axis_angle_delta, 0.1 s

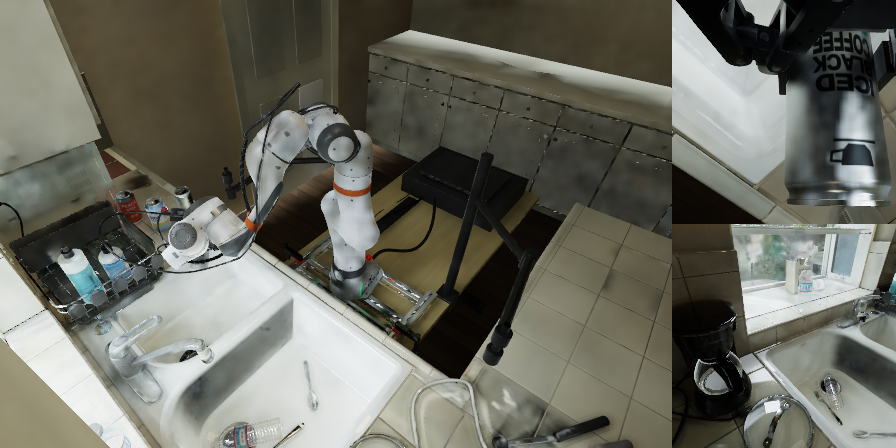R 347 -354 72, -34 -57 -75, 73 -66 17, 57. Camera 741 616 1001, -56 -51 -66, -67 74 0

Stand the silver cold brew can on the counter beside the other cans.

position: -0.3 -3.4 2.1; rotation: -0.70 0.51 0.50 13.3; gripper: 5.7
